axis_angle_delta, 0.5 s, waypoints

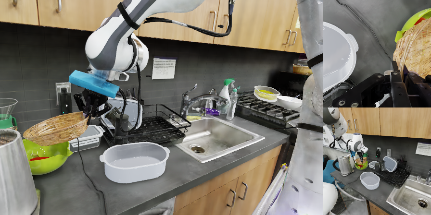R 635 180 337, 23 17 -96, 74 61 29, 7. Camera 29 532 615, 60 -74 -30, -76 -65 8

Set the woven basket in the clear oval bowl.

position: -15.3 -17.3 -0.9; rotation: 0.45 0.31 0.84 19.4; gripper: 0.0
